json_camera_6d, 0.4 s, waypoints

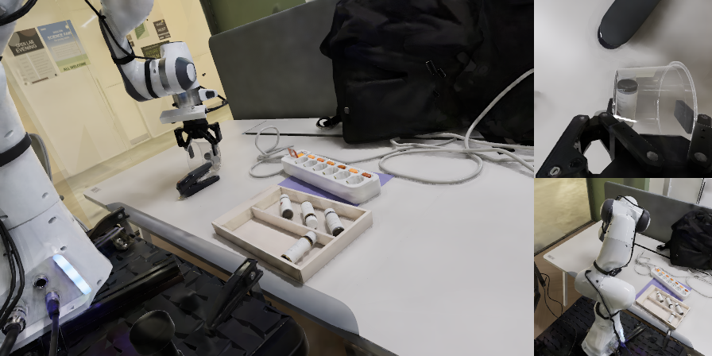R -203 -72 1139, 18 89 42, -97 10 21, 77. Camera 373, -29 -88 -38
{"arm": {"position": [-0.203, -0.072, 1.139], "rotation": [-0.150, 0.444, -0.883, -0.972, 0.097, 0.214], "gripper": 0.077}}

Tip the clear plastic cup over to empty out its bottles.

{"arm": {"position": [-0.211, -0.075, 1.136], "rotation": [-0.152, 0.438, -0.886, -0.952, 0.177, 0.250], "gripper": 0.077}}
